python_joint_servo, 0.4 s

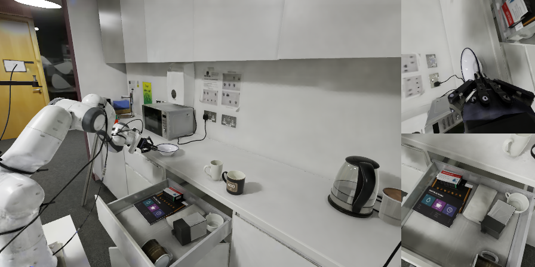R joints 22 42 21 -89 -94 121 29, 715 363 56, 81 -35 -48, -45 16 -88, 7. Camera 83 -775 578, 65 70 -30, 74 -67 2
arm.servo_j([0.376, 0.737, 0.371, -1.556, -1.648, 2.113, 0.508])
arm.gripper.move(0.007)

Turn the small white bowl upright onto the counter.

arm.servo_j([0.381, 0.771, 0.371, -1.524, -1.681, 2.093, 0.510])
arm.gripper.move(0.000)
